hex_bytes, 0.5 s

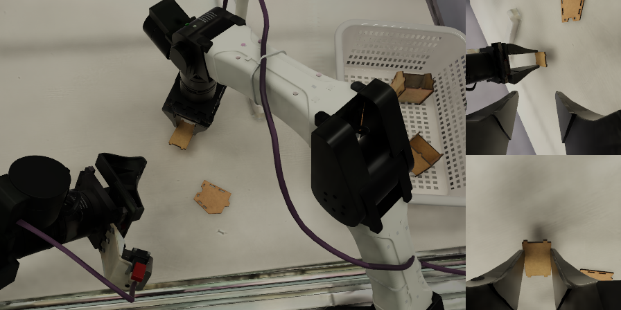R -22 680 329, -3 99 16, 93 9 -36, 32. L -92 587 191, 71 57 41, -36 80 -48, 44. Camera 719, 8 93 37, 100 -9 0

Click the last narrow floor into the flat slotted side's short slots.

6BD9996BF7576A4C59C2A8577F890682186D9CF7D7
